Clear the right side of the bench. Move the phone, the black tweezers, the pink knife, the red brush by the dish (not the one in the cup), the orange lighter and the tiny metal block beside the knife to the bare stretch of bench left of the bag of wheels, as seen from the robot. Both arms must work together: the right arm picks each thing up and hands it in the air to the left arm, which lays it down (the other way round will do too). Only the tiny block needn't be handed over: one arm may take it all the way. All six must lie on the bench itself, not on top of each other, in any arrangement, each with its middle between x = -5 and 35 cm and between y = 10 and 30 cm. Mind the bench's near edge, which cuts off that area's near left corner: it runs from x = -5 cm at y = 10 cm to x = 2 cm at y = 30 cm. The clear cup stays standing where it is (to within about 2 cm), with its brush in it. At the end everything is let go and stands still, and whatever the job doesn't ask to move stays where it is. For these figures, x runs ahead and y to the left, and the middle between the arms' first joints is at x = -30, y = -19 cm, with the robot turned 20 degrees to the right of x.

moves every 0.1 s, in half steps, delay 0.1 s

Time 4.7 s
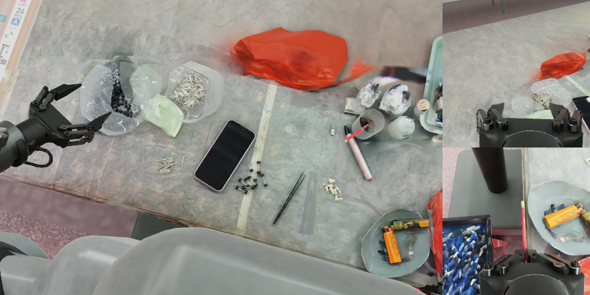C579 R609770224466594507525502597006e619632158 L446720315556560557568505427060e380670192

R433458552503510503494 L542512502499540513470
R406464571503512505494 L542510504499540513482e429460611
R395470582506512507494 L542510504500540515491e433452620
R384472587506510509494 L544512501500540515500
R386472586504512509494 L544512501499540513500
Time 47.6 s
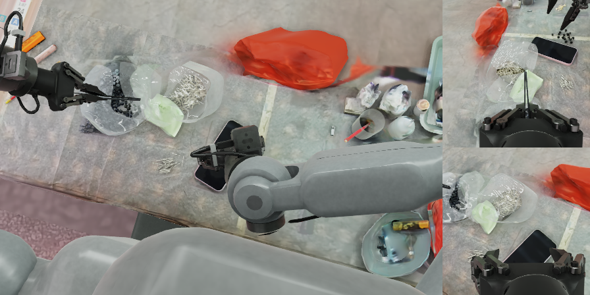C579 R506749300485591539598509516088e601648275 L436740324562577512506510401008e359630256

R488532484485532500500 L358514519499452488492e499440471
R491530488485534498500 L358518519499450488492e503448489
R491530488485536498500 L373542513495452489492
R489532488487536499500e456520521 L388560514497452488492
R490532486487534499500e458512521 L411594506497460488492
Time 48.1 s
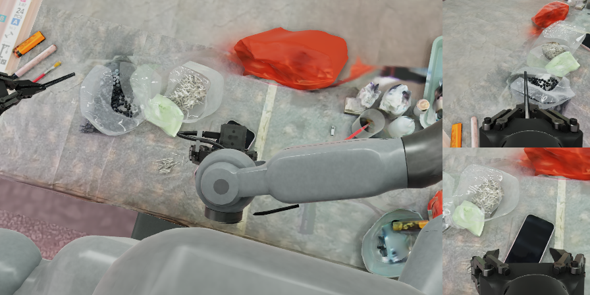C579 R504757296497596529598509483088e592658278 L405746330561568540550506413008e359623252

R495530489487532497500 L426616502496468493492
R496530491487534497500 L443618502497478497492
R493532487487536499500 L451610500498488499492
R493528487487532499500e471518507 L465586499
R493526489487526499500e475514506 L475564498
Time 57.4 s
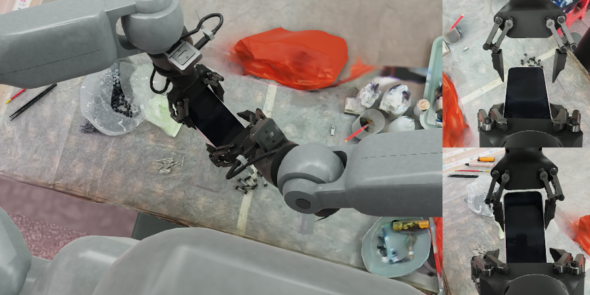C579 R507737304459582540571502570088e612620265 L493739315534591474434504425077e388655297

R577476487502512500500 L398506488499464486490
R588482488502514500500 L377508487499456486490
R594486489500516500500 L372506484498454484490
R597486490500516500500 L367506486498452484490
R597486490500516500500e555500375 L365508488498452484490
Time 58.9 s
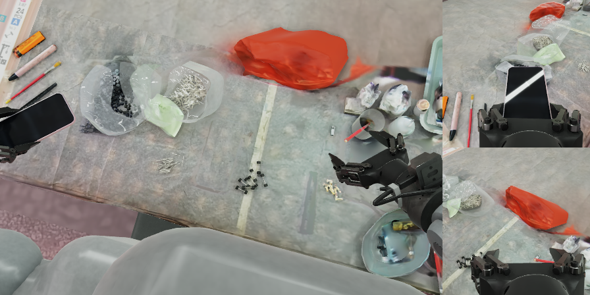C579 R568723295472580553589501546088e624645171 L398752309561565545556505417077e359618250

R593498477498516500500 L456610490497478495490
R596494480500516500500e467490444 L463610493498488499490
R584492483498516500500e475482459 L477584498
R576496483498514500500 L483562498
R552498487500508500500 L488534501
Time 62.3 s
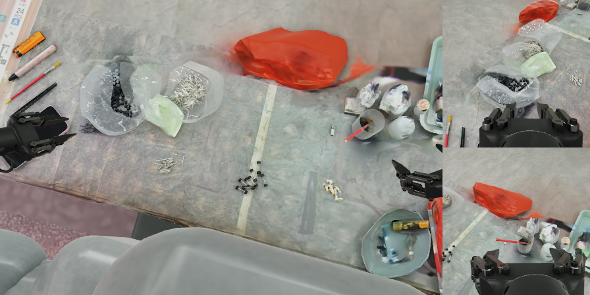C579 R592720290479580556594502533088e617640156 L429748309560572535545505411037e360616254

L642486508500520502500
L642488508500520502500
L640488508500518502500
L638488509501518504500
L638488507501518504500
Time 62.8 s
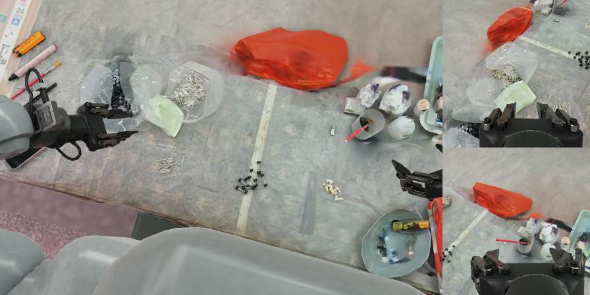C579 R592720290479580556594502533088e617640156 L463747310560576523530506405037e361637260

L638486509500518502500
L636488507499518502500e551646541
L634490510499518504500e569646547
L631492513499516502500
L629496513501516504500
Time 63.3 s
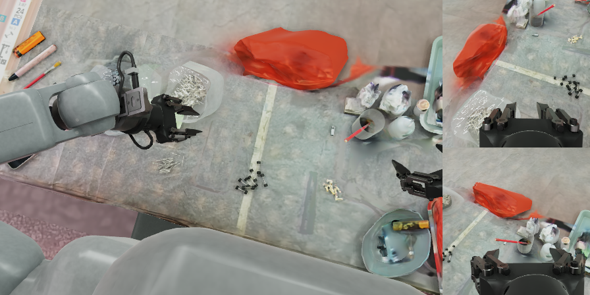C579 R592720290479580556594502533088e617640156 L497746312560579512513505401037e376664276

L624504510500516506500
L618520512500518508500e624462650
L617530514502518508500
L612546511500516508500
L615552508498516507500e637514563
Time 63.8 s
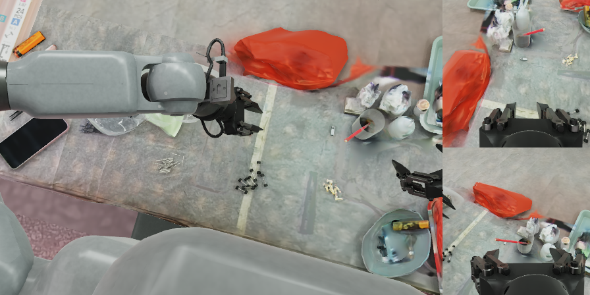C579 R592720290479580556594502533088e617640156 L529751313556583502496505400037e406665306

L614554511498516507500
L614554513498514507500
L604550511497512505500
L589544511499510504500e619496514
L561532512499506502500e585488510
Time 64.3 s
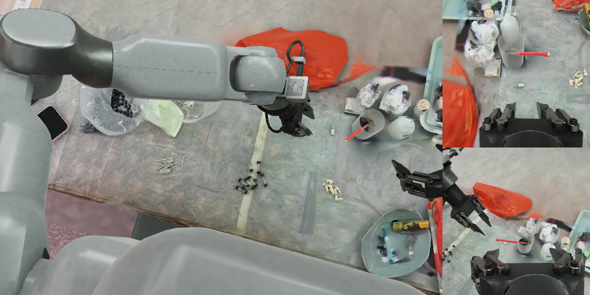C579 R592720290479580556594502533088e617640156 L556764314551586493482503402037e437667315

L541520506499504502500
L517512504
L511502495
L505500495
L504498493
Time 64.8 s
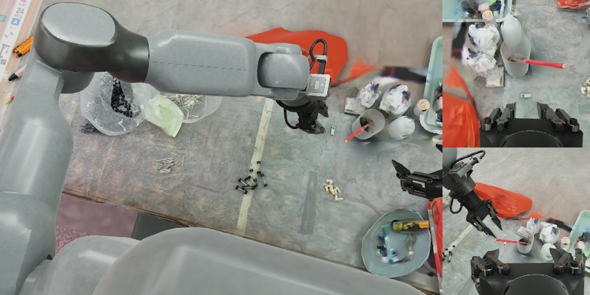C579 R592720290479580556594502533088e617640156 L561766316549587492480503402037e448665316

L504498493
L503500497
L501500498
hold
hold
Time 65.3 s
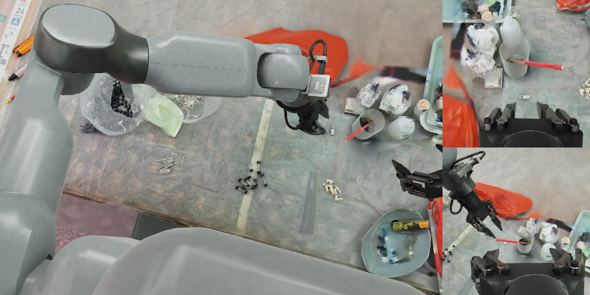C579 R592720290479580556594502533088e617640156 L561766315549587492480502402037e448666316

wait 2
L504506499500498500500
L506512499500496500500
L514528499500494500500
L520538499500492500500e529510493
L522542497500494500500e535510493
L516540500500496502500
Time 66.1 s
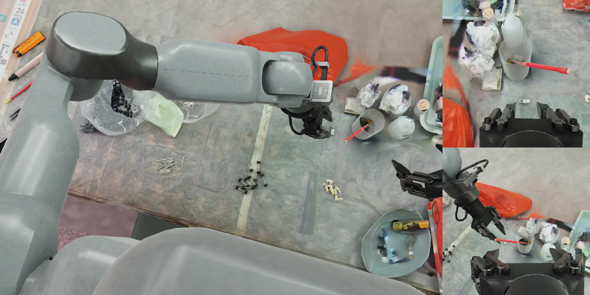C579 R592720290479580556594502533088e617640156 L565773314550586494484502401037e452669314

L511530503
L506520500
L503510503
L502506500
L498506499500500500463e508486506
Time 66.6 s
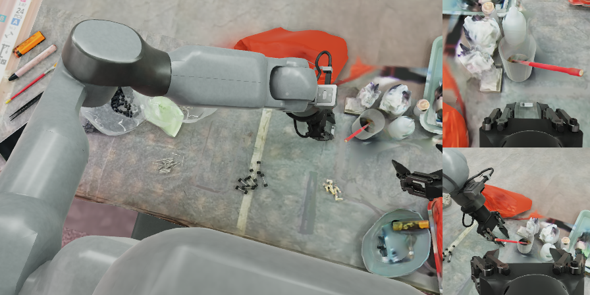C579 R592720290479580556594502533088e617640156 L568776315550586494486502401037e456670313

L498506499500500500463e508484506
L494506501502502501475
L496504501502500501479
L496504501500500502479
L496504499500500502479
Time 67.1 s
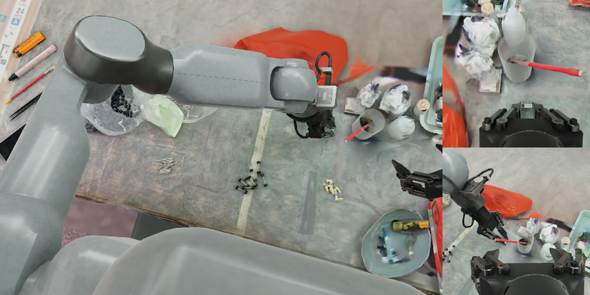C579 R592720290479580556594502533088e617640156 L568777315551586494486502401021e457669314

L496504501
L498504499
L498504499
L496504501
L496504499
L498502499
L496502499
L496504499
L496504499
L496498499
L496494499
L492476502
L488460503
L472442503
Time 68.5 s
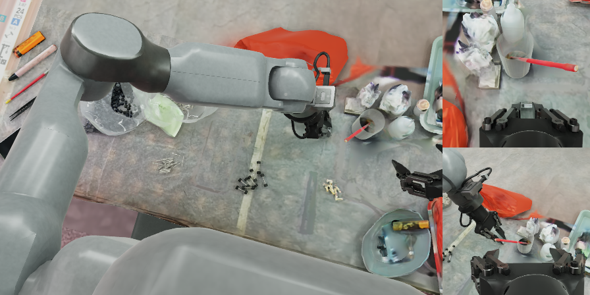C579 R592720290479580556594502533088e617640156 L564774315549587495486502401021e452666315

L454436497
L424442492e415446523
L407448482e403442518
L388458481
L385462475
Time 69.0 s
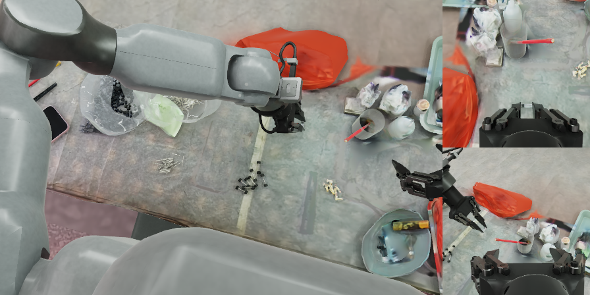C579 R592720290479580556594502533088e617640156 L542763314549587495486502401021e431655318

L383466476
L385466475
L383472476
L383478478
L381486478
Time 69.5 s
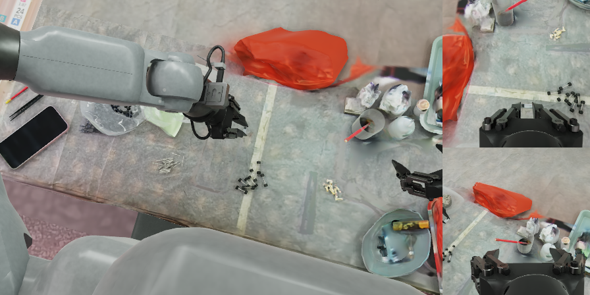C579 R592720290479580556594502533088e617640156 L509758309549587495486502401021e402645310

L381488478
L380490481
L380492483
L378492483
L379492485e410484388
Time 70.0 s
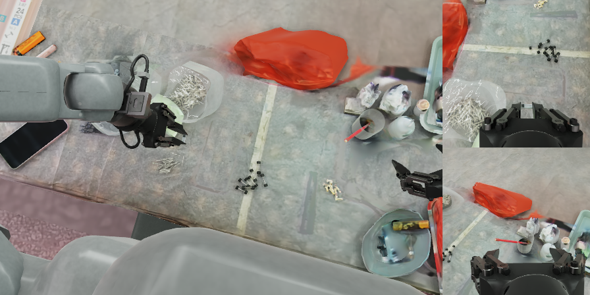C579 R592720290479580556594502533088e617640156 L475758304549587495485502401021e377637290

L379492487e420490378
L380492489
L380494491
L377500494
L379512493
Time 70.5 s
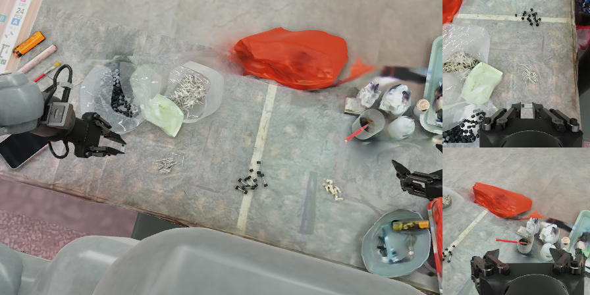C579 R592720290479580556594502533088e617640156 L443758299550586494485502401021e361634264

L381522495
L381538495
L381552495
L398558495e503494520
L411556498e506498533
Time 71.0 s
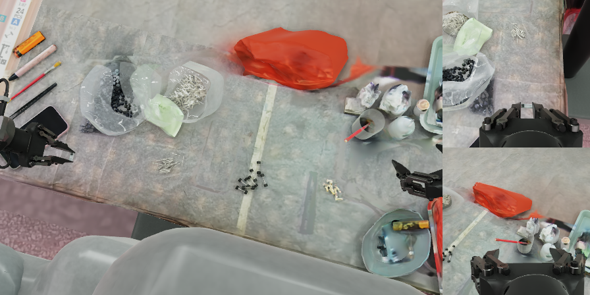C579 R592720290479580556594502533088e617640156 L414768296550586494486502401021e358633253

L445546501
L466538504
L491522506
L500512506
L504504507
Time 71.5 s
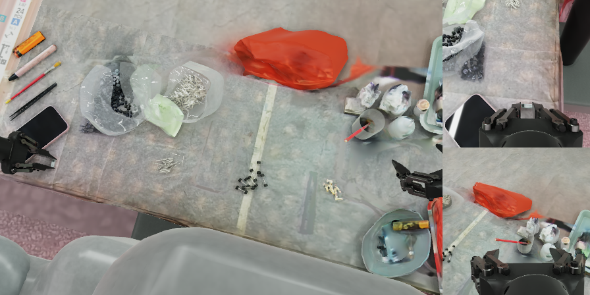C579 R592720290479580556594502533089e617640156 L406776295550586494486502401021e360633259

L503502505
L503502505
L503502505
L503502505
L503502505
L503502505
L503502505
L503502505
L503502505
L503502505
L503502505
L503502505
L503502505500500500519
L503502505500500500519
L501492506500500500517
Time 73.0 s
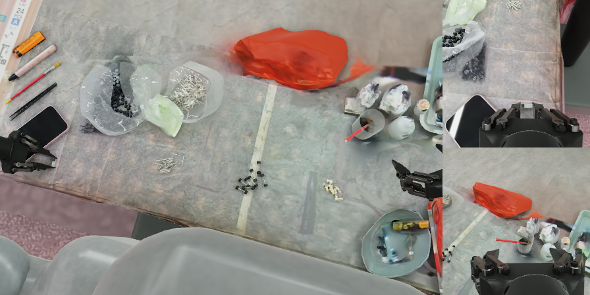C579 R592720290479580556594502533089e617640156 L405776295550586494486501401033e360633259

L500500500500500500506
L500500500
hold
hold
hold
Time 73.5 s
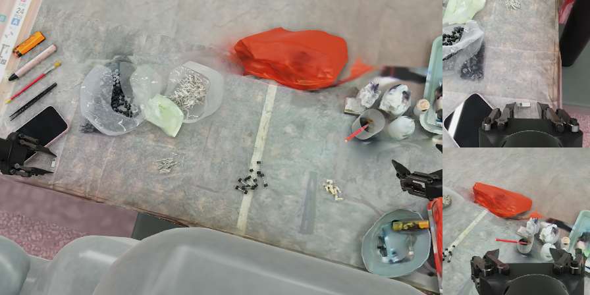C579 R592720290479580556594502533089e617640156 L405776294550586494486501401039e359633257

L500492502
L500486502
L499470504
L498456509
L477444508
L463438507
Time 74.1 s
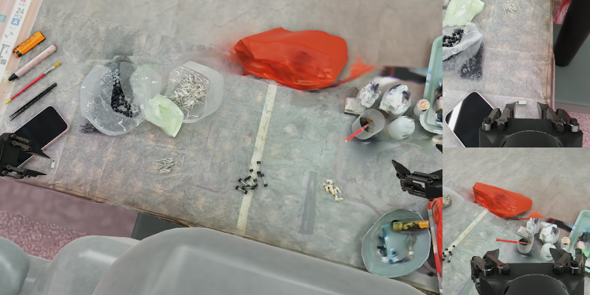C579 R592720290479580556594502533089e617640156 L401769292550586493486500401039e358630250

L438434507
L428434508
L424442509
L435448510e501476471
L455462511e501480487
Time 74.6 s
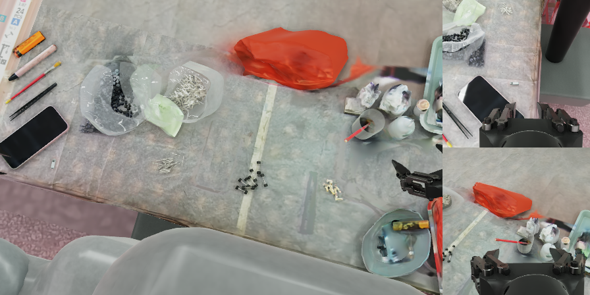C579 R592720290479580556594502533089e617640156 L384754291550586493486500401039e357625237

L469476508
L489488505
L498494507
L504496507
L504496507
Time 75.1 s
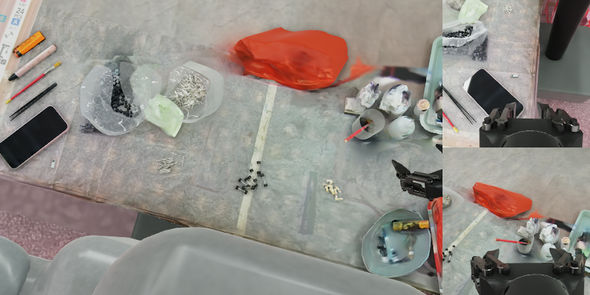C579 R592720290479580556594502533089e617640156 L380752292550586494486501401039e357623235

L504496507
L504496507
L503496505
L503498503
hold
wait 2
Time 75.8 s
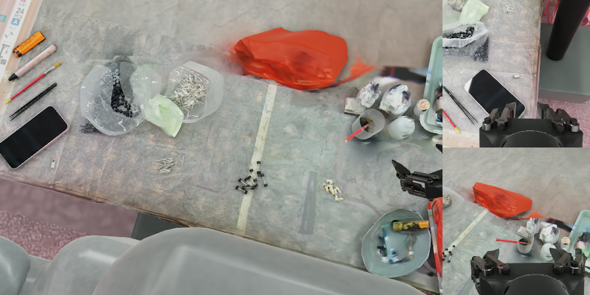C579 R592720290479580556594502533089e617640156 L380751292550586494486501401039e357623235

hold
hold
hold
hold
hold
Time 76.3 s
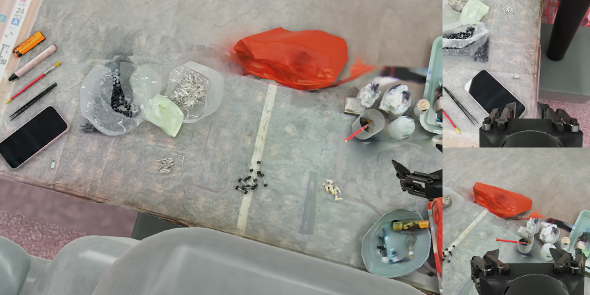C579 R592720290479580556594502533089e617640156 L380751292550586494486501401039e357623235

hold
hold
hold
hold
hold
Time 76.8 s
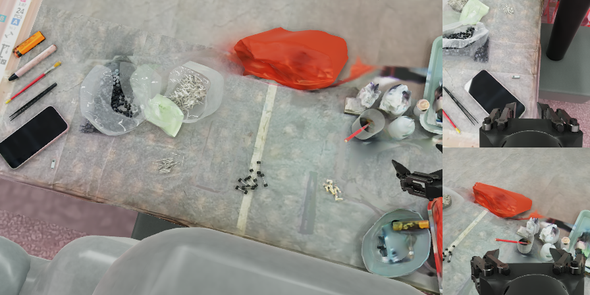C579 R592720290479580556594502533089e617640156 L380751292550586494486501401039e357623235

done
